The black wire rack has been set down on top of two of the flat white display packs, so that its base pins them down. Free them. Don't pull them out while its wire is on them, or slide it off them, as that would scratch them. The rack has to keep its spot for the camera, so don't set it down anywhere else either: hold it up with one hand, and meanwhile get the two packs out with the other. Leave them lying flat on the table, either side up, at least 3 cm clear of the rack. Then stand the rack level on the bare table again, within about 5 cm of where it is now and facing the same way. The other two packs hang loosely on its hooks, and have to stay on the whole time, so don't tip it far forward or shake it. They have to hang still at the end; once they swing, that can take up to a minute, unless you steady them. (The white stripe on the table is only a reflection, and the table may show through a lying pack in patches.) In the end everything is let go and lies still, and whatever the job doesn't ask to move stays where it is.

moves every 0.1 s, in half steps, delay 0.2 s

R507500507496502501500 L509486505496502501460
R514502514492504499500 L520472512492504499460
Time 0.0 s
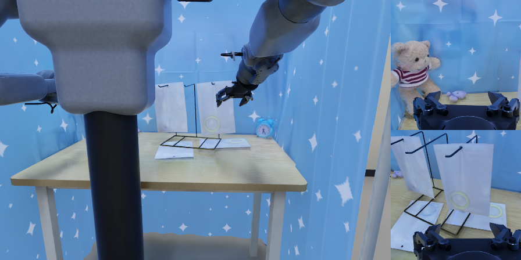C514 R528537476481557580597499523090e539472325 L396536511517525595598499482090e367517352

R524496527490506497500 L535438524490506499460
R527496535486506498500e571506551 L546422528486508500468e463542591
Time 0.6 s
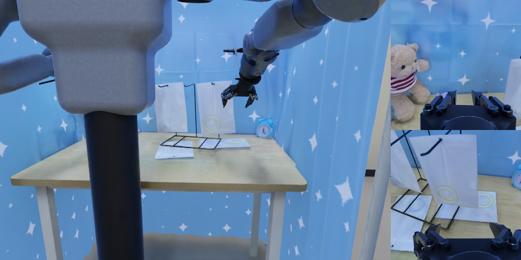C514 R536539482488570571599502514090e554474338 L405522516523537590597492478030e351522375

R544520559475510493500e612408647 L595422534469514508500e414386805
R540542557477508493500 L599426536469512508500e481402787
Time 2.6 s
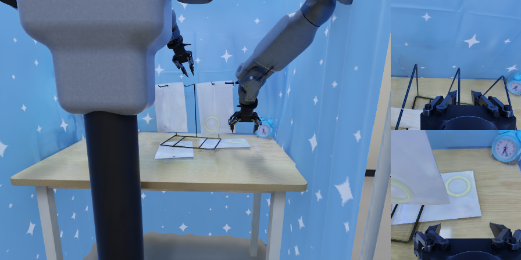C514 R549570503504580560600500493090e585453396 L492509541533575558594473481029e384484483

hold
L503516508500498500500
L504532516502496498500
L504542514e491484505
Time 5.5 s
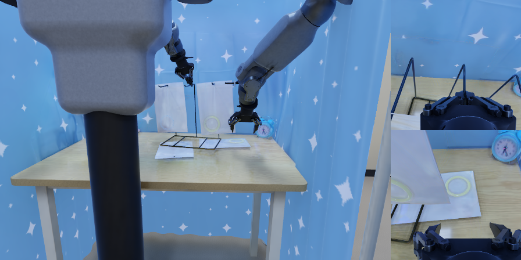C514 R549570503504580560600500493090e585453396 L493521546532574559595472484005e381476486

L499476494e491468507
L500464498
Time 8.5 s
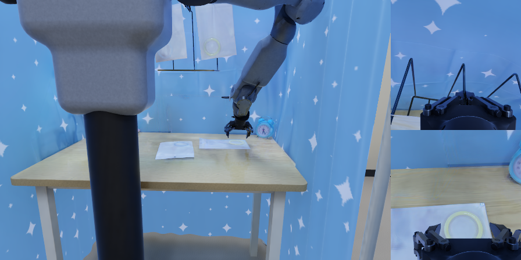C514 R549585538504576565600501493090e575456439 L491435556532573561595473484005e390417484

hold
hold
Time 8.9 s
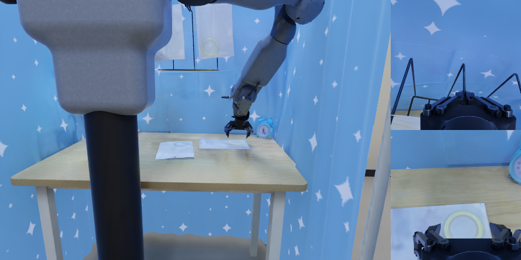C514 R549585538504576565600501493090e575456439 L491434556532573561595472483005e390416484

hold
hold
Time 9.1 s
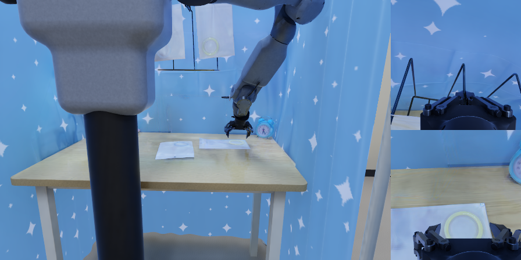C514 R549585538504576565600501493090e575456439 L491434556532573561595472483005e390416484

hold
hold
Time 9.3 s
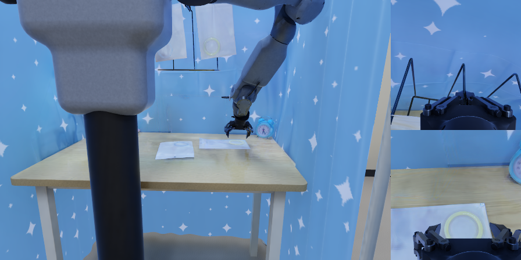C514 R549585538504576565600501493090e575456439 L491434556532573561595472483005e390416484

hold
hold
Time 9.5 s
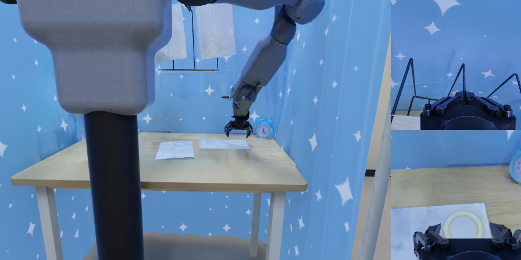C514 R549585538504576565600501493090e575456439 L491434556532573561595472483005e390416484

hold
hold
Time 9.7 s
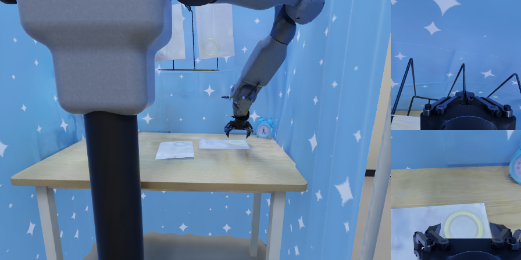C514 R549585538504576565600501493090e575456439 L491434556532573561595472483005e390416484

hold
hold
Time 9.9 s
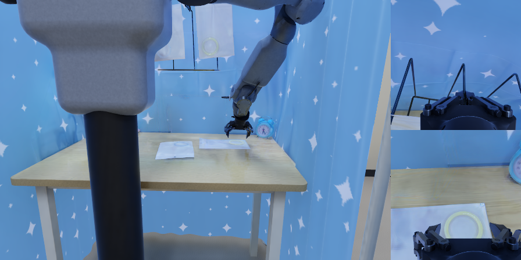C514 R549585538504576565600501493090e575456439 L491434556532573561595472483005e390416484

hold
hold
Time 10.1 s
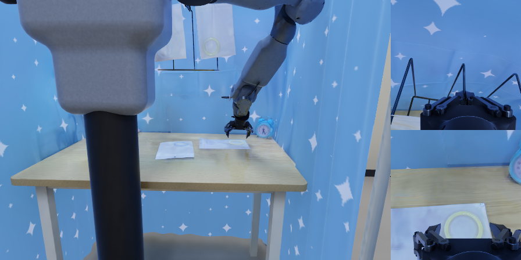C514 R549585538504576565600501493090e575456439 L491434556532573561595472483005e390416484

R498504498
R498510496500500498500
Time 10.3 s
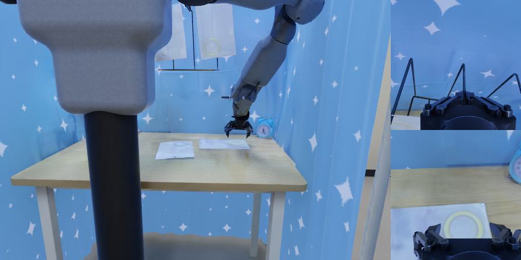C514 R549585538504576565600501493090e575456439 L491434556532573561595472483005e390416484

R498508498
R498510498
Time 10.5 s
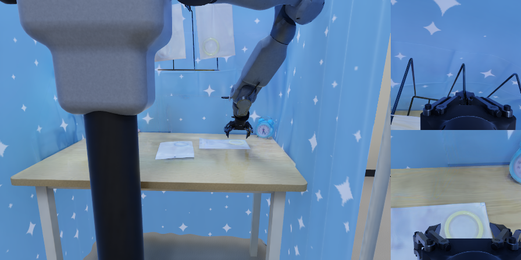C514 R549585538504576565600501493090e575456439 L491434556532573561595472483005e390416484

R499510496498500498500
R501508496
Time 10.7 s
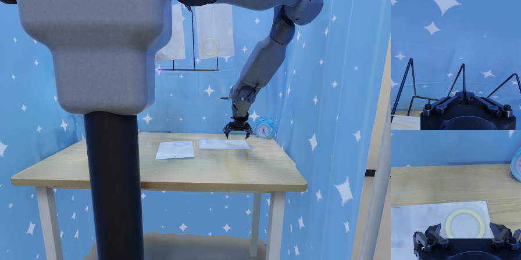C514 R549586538504576565600501493090e575456440 L491434556532573561595472483005e390416484

R502508500
R504512499
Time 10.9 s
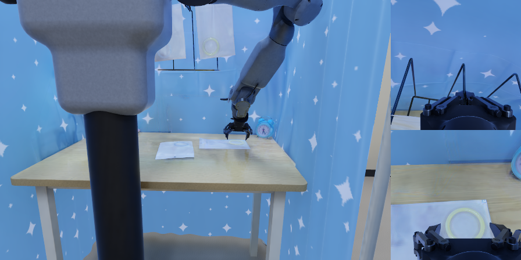C514 R548587537504577564600500493090e574457440 L491434556532573561595472483005e390416484

R502516500
R500516500
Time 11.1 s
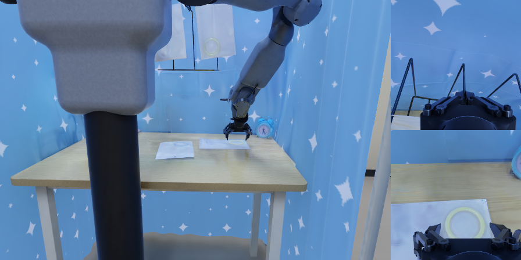C514 R549588537505577564600500493090e574457441 L491434556532573561595472483005e390416484

R500514500
R500512502
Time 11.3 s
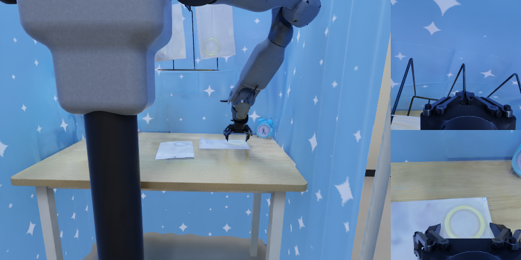C514 R549589537505577564600500493090e574458441 L491434556532573561595472483005e390416484

R502512502
R500500500
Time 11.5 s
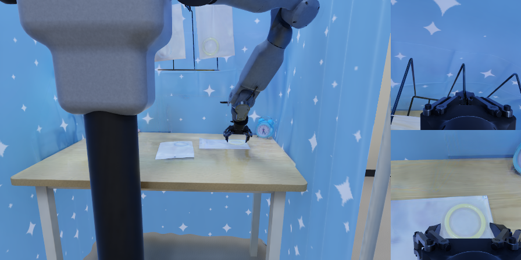C514 R549590537505577564600500493090e573458442 L491434556532573561595472483005e390416484

R500500500
hold
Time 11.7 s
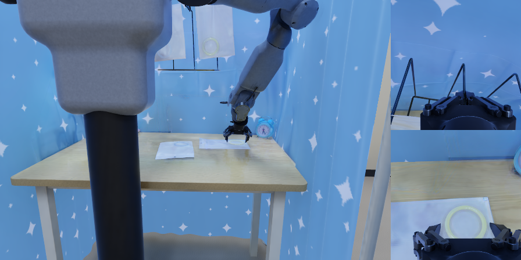C514 R549591538505576564600500493090e573459442 L491434556532573561595472483005e390416484

hold
hold
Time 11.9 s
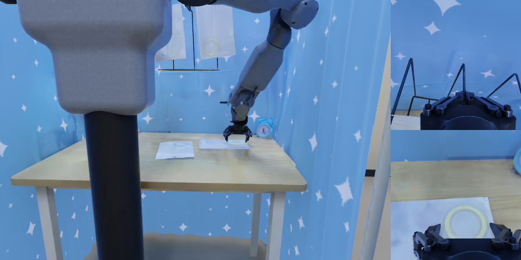C514 R548591538505577564600500493090e573458442 L491434556532573561595472483005e390416484

hold
hold
hold
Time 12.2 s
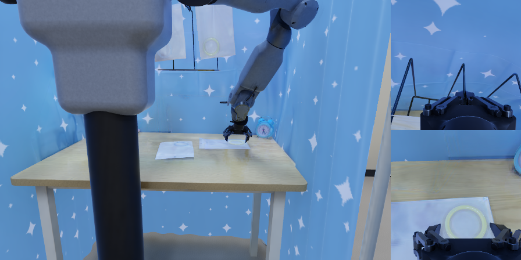C514 R548591538505577564600500493090e573458443 L491434556532573561595472483005e390416484

R500500500502500500467
R500500500502500500467
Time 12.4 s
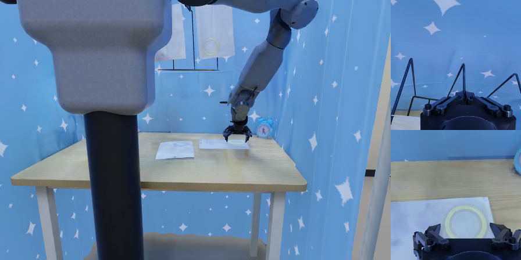C514 R548591538505577564600500493090e573458443 L491434556532573561595472483005e390416484

R501504496500500500476
R501506494498500500483
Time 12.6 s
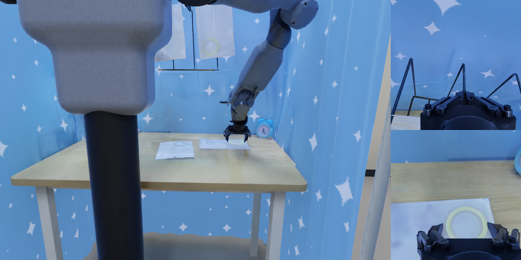C514 R548590539505576565600500493079e573458443 L491434556532573561595472483005e390416484

R501506494498500500483
R501506494498500500483
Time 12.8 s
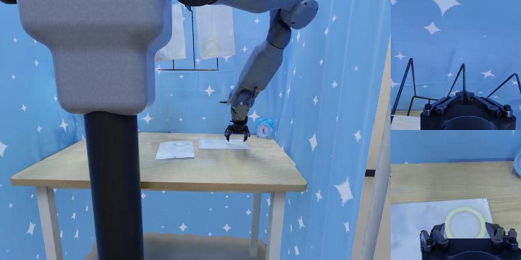C514 R548590539505576565600500493075e573458442 L491434556532573561595472483005e390416484

R502488484
R503470473
R506470439502496500490
R509478410502492500490
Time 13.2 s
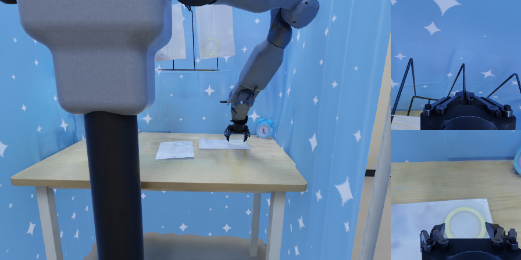C514 R548589537505577564600500493075e574457441 L491434556532573561595472483005e390416484

R514496377498492500490
R514496377500494502490
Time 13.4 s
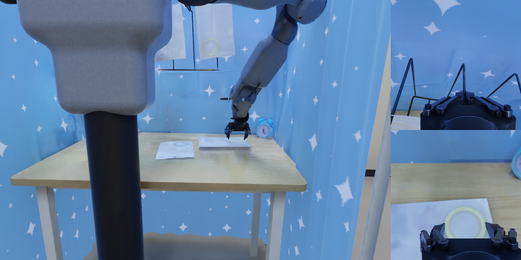C514 R548586531503576565600500496075e577455435 L491434556532573561595472483005e390416484

R512498375500494502490
R512498373498494502490
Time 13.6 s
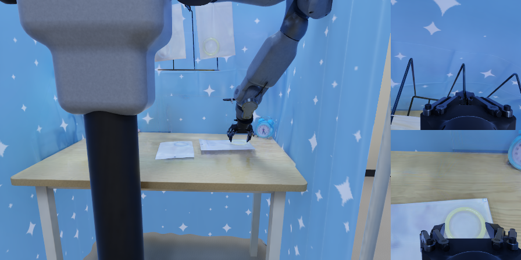C514 R549585520501576565600499500075e580454426 L491434556532573561595472483005e390416484

R512498375500494502490
R512496377500494502490
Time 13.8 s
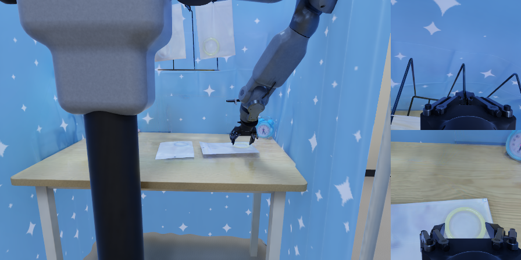C514 R550585508498576565600499503075e583453415 L491434556532573561595472483005e390416484

R511504384498496502490
R512512392500496502490
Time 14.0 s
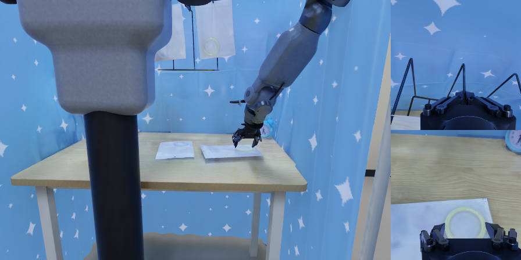C514 R550585496496576565600499507075e584452403 L491434556532573561595472483005e390416484

R508522422
R507532447498498500490
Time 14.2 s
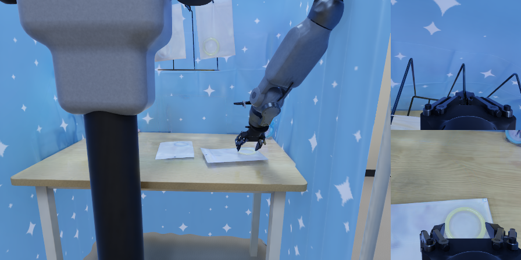C514 R551585486494576565600500510075e584452393 L491434556532573561595472483005e390416484

R503520477
R499508492
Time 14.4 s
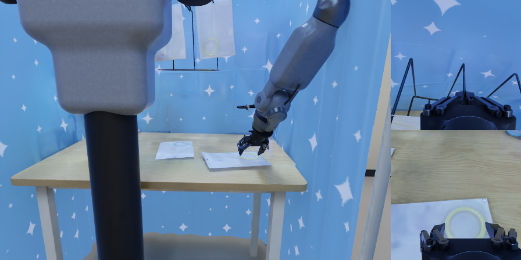C514 R552588478493576565599500510075e584451390 L491434556532573561595472483005e390416484

hold
hold
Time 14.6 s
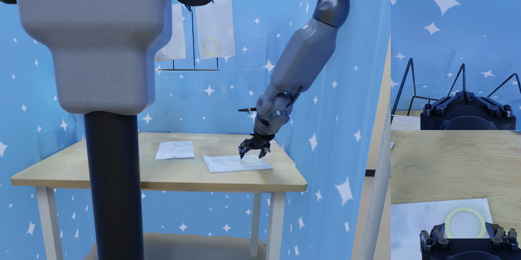C514 R552590477493577564599500511075e584451391 L491434556532573561595472483005e390416484

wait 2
R500500500500500500515
R500500500500500500515
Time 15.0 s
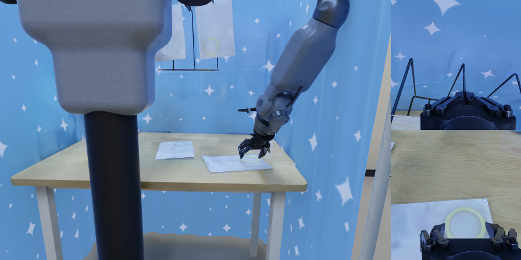C514 R552590477493576564599500511075e584451391 L491434556532573561595472483005e390416484

R500498500500500500512
hold
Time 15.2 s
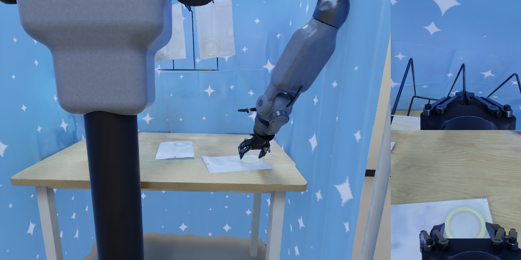C514 R552590477493576564599500511081e584451391 L491434556532573561595472483005e390416484

R496480502
R493462507
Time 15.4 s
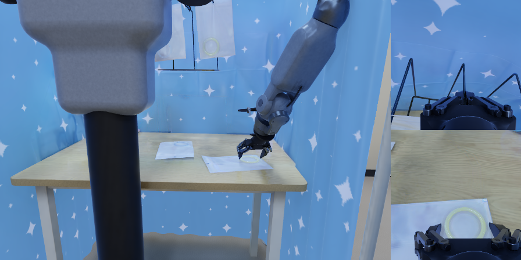C514 R552590477493576564599500511088e584451391 L491434556532573561595472483005e390416484

R466458537502504502500
R443468562500504500500
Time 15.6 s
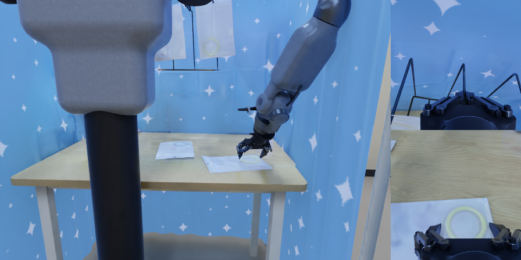C514 R551588476492577563599500512088e584451389 L491434556532573561595472483005e390416484

R411482580
R402490587500498502500
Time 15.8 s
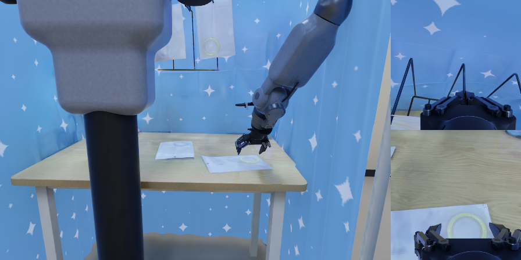C514 R549585479495578563600499509088e584451388 L491434556532573561595472483005e390416484

R398500584496498502500
R396502582
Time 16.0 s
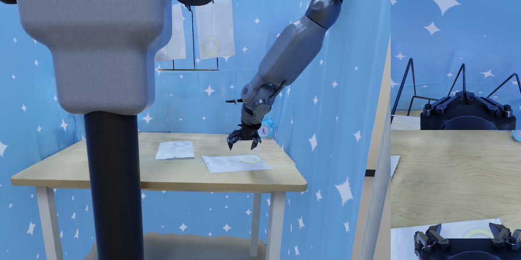C514 R542584487496577563600499507088e584452399 L491434556532573561595472483005e390416484

R396498586498496500500
R400502582
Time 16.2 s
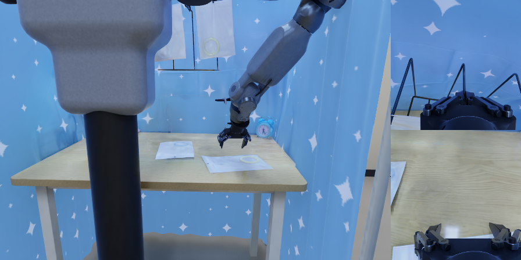C514 R533584495496579562600500506088e583453414 L491434556532573561595472483005e390416484

R398500586498498500500
R402502583
